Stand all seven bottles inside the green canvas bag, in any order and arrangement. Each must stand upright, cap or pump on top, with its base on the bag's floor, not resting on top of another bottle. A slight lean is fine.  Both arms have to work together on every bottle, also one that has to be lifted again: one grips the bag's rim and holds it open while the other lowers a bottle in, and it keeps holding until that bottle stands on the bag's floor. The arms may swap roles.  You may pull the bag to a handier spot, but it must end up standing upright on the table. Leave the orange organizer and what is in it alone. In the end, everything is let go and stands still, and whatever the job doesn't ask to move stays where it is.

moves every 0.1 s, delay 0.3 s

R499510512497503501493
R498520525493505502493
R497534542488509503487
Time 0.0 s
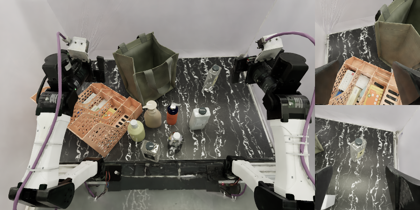C559 R580616363492526596598486512091 L434618369510524597598512487090

R499541554486513505492
R501542561486516505487
R502535562489518506492
R502521560493519506487
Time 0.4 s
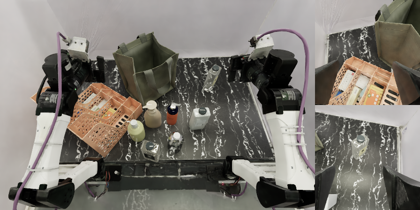C559 R578624370493535593599488511080 L434618369510524597598512487090

R501516561495520507492
R500518559494519507494
R500524555493519507500
R501521542493516506500
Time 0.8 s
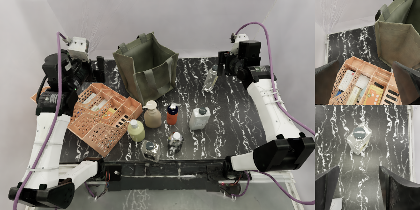C559 R577644389504556583600493500065 L434618369510524597598512487090

R501516532494514505500
R502507520496511503500
R501500515498509502500
R501496508500506501500
